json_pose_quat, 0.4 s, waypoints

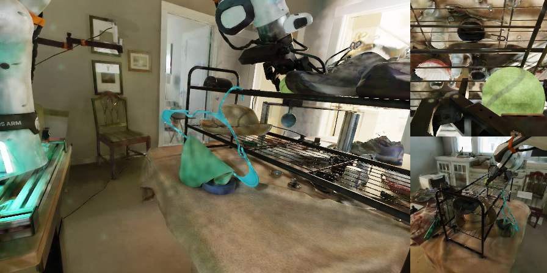R 741 -198 326, 57 2 -82, -3 100 0, 88. Camera 200 -659 316, 46 86 -23, 89 -45 7
{"arm": {"position": [0.741, -0.198, 0.326], "rotation": [0.298, -0.017, 0.954, 0.004], "gripper": 0.088}}

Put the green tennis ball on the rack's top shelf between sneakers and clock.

{"arm": {"position": [0.692, -0.199, 0.416], "rotation": [0.306, -0.022, 0.952, 0.007]}}
